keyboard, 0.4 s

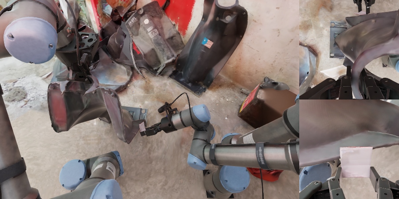R -3 774 334, -80 60 -3, 45 63 64, 49. L -208 451 397, 14 99 6, -11 8 -99, 16. Camera 980, 2 82 57, 100 -3 0

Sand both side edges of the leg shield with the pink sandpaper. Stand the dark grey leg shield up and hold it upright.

R> d3 f14 w14 k1 x11 L> x16
